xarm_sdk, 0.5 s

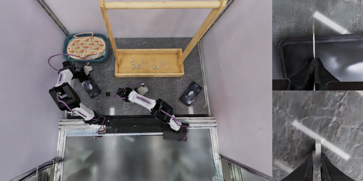R 211 19 19, 33 -37 -87, -73 -68 1, 8. L 330 438 24, 30 -39 -87, -77 -64 2, 0. Camera 47 10 1004, 21 2 -98, 9 -100 0
right.set_servo_cartesian([211.0, 18.6, 18.5, 179.4, -29.9, -46.8])
right.set_gripper_position(77)
left.set_servo_cartesian([329.9, 438.4, 23.6, 178.8, -29.2, -49.5])
left.set_gripper_position(3)

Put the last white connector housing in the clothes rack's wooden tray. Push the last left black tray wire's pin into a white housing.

right.set_servo_cartesian([220.3, 25.7, 75.3, 180.3, -19.6, -29.0])
right.set_gripper_position(0)
left.set_servo_cartesian([328.5, 424.8, 74.9, 186.1, -30.9, -51.1])
left.set_gripper_position(0)
